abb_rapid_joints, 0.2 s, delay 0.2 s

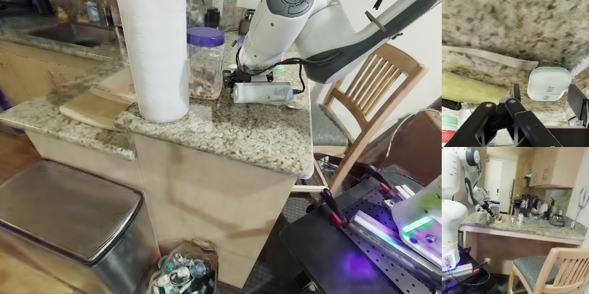R joints 22 6 12 -133 -66 143 107, 525 258 27, 58 -24 -78, 37 93 -2, 55. Camera 33 631 329, 63 -41 -66, -49 -87 8
MoveAbsJ [21.7,5.7,12.3,-132.9,-65.7,143.4,106.7], vmax, fine, tool0;
g_MoveTo 55.3;

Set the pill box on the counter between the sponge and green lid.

MoveAbsJ [21.5,7.6,12.1,-131.8,-66.4,144.7,107.7], vmax, fine, tool0;
g_MoveTo 51.3;
